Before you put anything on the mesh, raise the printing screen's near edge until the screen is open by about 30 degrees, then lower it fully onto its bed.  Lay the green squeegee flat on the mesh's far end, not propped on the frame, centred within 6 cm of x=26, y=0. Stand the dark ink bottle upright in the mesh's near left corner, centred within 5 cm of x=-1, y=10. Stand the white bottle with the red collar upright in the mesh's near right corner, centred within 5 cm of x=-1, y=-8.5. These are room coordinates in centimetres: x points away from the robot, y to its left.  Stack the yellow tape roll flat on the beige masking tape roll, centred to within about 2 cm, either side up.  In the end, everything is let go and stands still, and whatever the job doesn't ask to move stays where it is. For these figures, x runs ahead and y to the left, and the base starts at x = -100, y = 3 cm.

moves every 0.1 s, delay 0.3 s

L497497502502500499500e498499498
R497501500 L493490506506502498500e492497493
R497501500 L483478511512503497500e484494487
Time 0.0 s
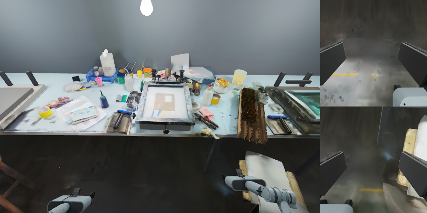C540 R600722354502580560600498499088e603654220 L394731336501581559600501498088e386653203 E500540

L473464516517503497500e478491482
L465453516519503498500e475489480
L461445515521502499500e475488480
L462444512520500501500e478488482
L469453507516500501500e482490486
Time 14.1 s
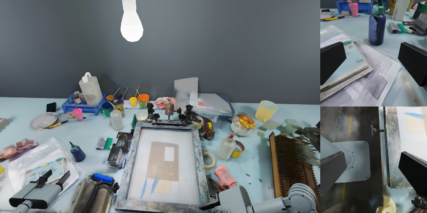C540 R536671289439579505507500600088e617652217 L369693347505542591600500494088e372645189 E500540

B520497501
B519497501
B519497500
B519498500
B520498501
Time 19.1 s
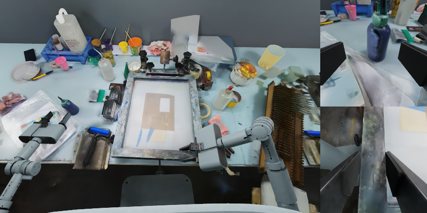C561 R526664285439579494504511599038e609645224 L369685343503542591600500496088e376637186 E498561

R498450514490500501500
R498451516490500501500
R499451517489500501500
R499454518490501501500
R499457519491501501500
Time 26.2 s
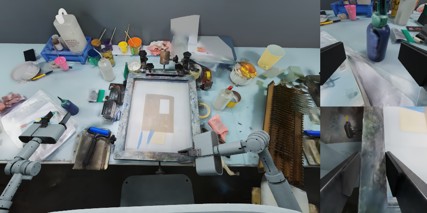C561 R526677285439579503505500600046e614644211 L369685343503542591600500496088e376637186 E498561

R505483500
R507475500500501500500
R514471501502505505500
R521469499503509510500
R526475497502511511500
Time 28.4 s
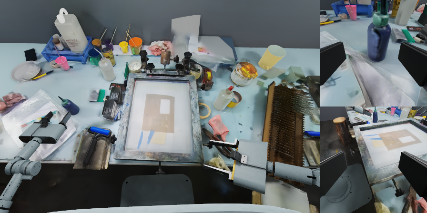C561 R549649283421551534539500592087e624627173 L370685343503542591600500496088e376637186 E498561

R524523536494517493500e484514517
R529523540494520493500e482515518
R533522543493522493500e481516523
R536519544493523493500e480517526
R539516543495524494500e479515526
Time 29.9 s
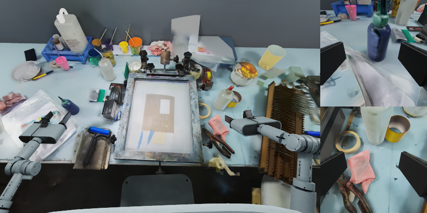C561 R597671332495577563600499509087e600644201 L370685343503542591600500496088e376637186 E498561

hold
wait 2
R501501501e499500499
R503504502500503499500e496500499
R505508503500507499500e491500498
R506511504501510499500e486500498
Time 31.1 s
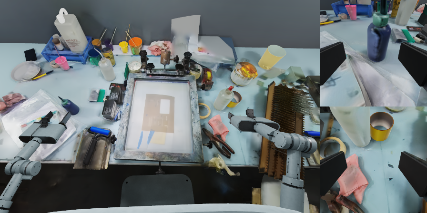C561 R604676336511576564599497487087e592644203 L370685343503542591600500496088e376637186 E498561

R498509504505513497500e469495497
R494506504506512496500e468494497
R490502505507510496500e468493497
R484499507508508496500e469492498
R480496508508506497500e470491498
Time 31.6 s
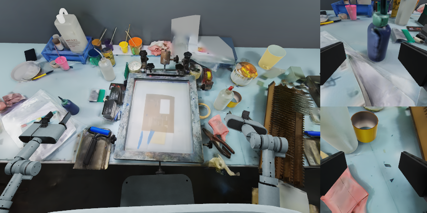C561 R607682338533570564591494460087e578642202 L370685343503542591600500496088e376637186 E498561

R476492509509504497500e471490498
R475490510509503497500e473490498
R472489510508501498500e475490499
R472488509507499498500e478490499
R474489508506499499500e481491499
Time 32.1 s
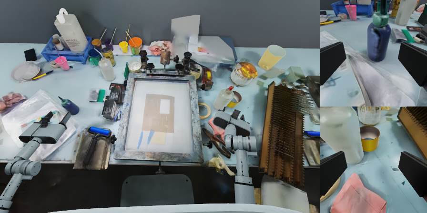C561 R600680342546557568585495447087e563638201 L370685343503542591600500496088e376637186 E498561

R478491507505499500500e485493500
R483493506504499499500e490495500
R490496503e494497500
R496498501e497498500
hold
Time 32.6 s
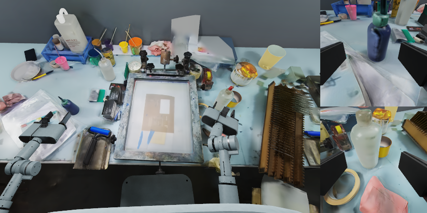C561 R586674347547546575585499447087e553634200 L370685343503542591600500496088e376637186 E498561

hold
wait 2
R502502504
R504505509
R505505511e527516510
R505505510500499500500e534518510
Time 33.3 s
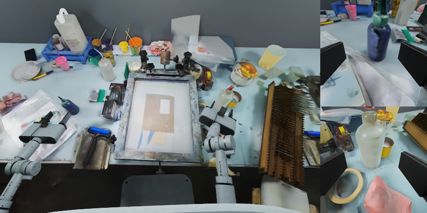C561 R584674347547546575585499448087e552633201 L370685343503542591600500496088e376637186 E498561

R506504511
R505504510
R505505510e525511513
R505505511e531513514
R507503512
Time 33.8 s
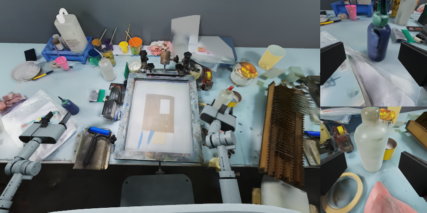C561 R586676352546546576586499449087e561639206 L370685343503542591600500496088e376637186 E498561

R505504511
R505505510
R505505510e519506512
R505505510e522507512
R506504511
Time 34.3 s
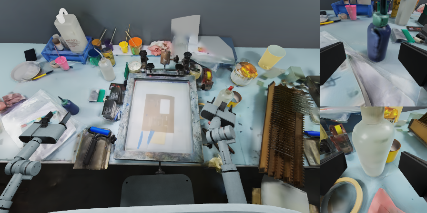C561 R589679358546546576586499449087e569642212 L370685343503542591600500496088e376637186 E498561

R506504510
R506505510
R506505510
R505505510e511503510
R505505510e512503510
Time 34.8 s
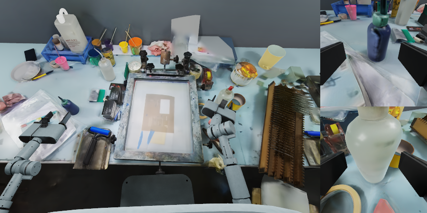C561 R591682363546546576586499449087e575644217 L370685343503542591600500496088e376637186 E498561

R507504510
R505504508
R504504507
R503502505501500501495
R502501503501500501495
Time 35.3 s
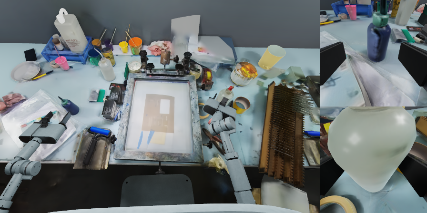C561 R595685367546546576586499448087e579645222 L370685343503542591600500496088e376637186 E498561

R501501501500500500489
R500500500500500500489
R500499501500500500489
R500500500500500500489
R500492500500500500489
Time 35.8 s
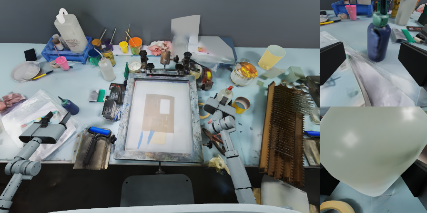C561 R595686369546545577586500449076e580645224 L370685343503542591600500496088e376637186 E498561

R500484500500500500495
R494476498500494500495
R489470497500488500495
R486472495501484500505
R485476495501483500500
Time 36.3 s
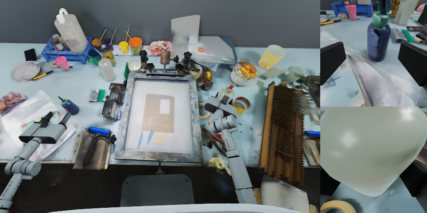C561 R595682369544546577587500450074e582646223 L370685343503542591600500496088e376637186 E498561

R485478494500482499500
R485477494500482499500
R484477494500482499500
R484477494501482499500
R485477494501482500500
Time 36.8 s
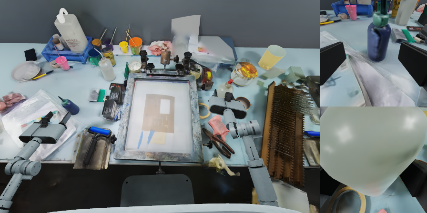C561 R587669367519546587598501478074e600646217 L370685343503542591600500496088e376637186 E498561

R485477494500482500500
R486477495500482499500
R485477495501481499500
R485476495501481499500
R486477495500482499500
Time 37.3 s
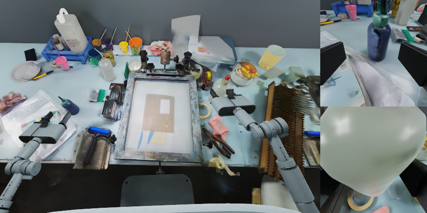C561 R577657363489546588599501512074e628641220 L370685343503542591600500496088e376637186 E498561

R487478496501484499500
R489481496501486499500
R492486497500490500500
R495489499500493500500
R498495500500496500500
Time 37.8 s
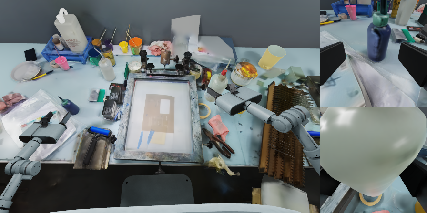C561 R567646360461546580590500544074e652629231 L370685343503542591600500496088e376637186 E498561

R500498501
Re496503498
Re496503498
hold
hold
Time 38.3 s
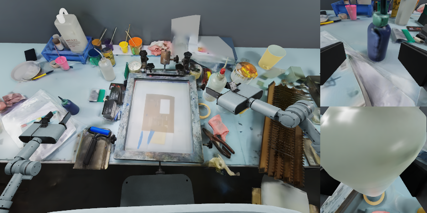C561 R565643359453546575585500552074e658623234 L370685343503542591600500496088e376637186 E498561

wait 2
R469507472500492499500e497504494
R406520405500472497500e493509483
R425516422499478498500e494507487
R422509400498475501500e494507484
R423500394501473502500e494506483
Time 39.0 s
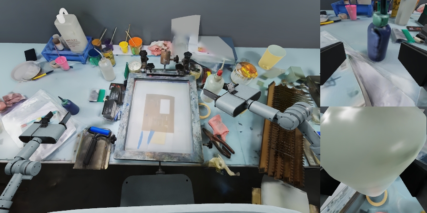C561 R555644350446546571579498561074e657625233 L370685343503542591600500496088e376637186 E498561

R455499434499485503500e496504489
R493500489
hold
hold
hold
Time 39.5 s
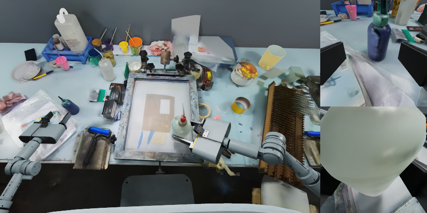C561 R521648308424546545551500586074e654628226 L370685343503542591600500496088e376637186 E498561

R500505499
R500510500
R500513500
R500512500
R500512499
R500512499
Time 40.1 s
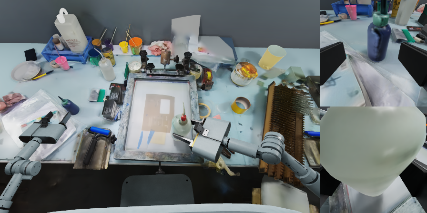C561 R522650310424546546552499585074e654628226 L370685343503542591600500496088e376637186 E498561

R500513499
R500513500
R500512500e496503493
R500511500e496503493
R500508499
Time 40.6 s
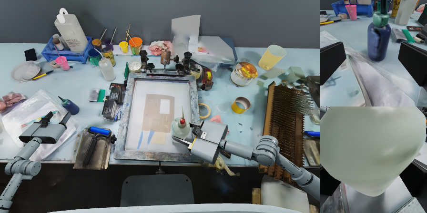C561 R522657309424546546552499586074e654628224 L370685343503542591600500496088e376637186 E498561

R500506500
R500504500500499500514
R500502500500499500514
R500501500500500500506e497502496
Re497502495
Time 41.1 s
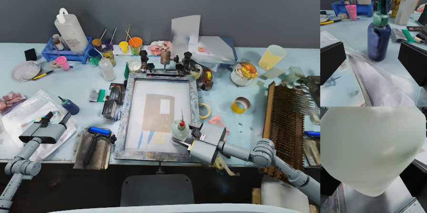C561 R522661309424546546552500586078e653628222 L370685343503542591600500496088e376637186 E498561

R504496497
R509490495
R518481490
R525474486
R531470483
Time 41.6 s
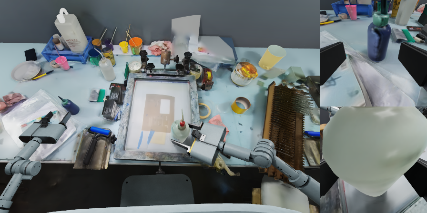C561 R522660308423545546551500586088e655627222 L370685343503542591600500496088e376637186 E498561

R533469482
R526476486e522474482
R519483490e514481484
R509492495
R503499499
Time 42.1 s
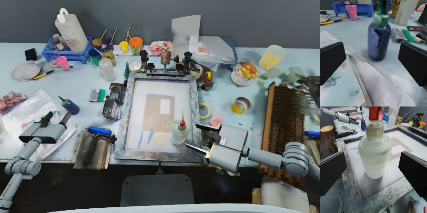C561 R535646300423545545551500586088e668615216 L370685343503542591600500496088e376637186 E498561

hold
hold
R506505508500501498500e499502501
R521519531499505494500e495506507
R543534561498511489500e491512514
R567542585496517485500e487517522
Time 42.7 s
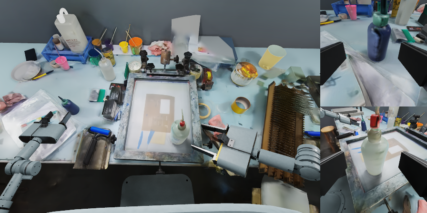C561 R539643298424546545551500586088e670611213 L370685343503542591600500496088e376637186 E498561

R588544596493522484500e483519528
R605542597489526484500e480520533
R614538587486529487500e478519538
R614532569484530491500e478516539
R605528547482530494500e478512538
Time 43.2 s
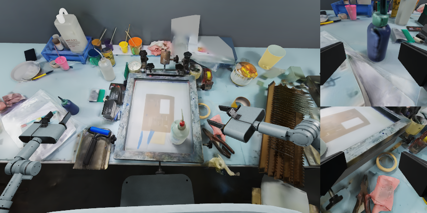C561 R573664335453567557572492569088e665618223 L370685343503542591600500496088e376637186 E498561

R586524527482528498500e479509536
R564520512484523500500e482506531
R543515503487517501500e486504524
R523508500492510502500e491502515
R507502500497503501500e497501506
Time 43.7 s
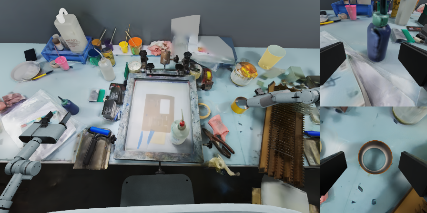C561 R627680361492589546597496525088e655624241 L370685343503542591600500496088e376637186 E498561

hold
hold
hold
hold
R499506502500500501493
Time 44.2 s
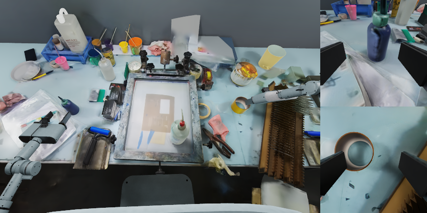C561 R636683361496593537599499513088e651625247 L370685343503542591600500496088e376637186 E498561

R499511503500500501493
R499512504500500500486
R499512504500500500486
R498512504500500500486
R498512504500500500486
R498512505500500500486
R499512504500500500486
